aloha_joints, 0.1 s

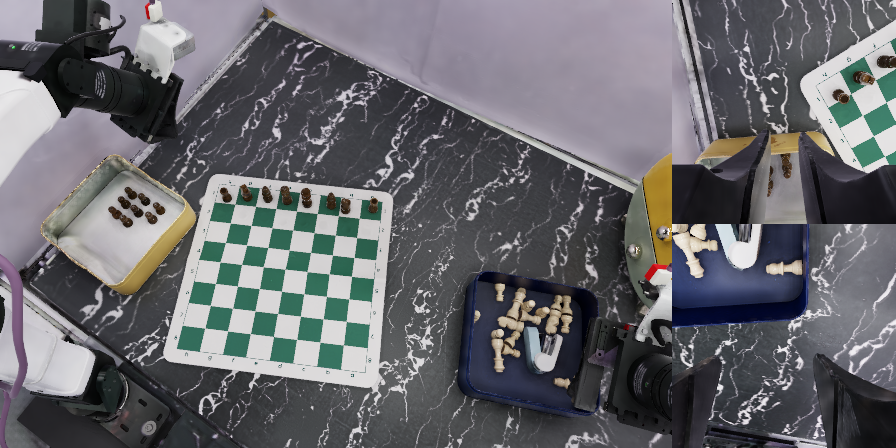R joints 7 100 88 -61 -4 -9, 355 -253 157, 31 10 -95, 31 -95 0, 69. L joints 25 95 82 -46 17 27, 363 443 165, 58 -5 -82, -10 -100 0, 21. Camera 143 -8 768, 33 22 -92, 54 -84 -1
[0.442, 1.662, 1.424, -0.800, 0.300, 0.464, 0.23, 0.126, 1.738, 1.532, -1.057, -0.072, -0.155, 0.75]

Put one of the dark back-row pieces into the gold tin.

[0.223, 1.847, 1.637, -0.820, 0.184, 0.308, 0.29, 0.126, 1.738, 1.532, -1.057, -0.072, -0.155, 0.75]
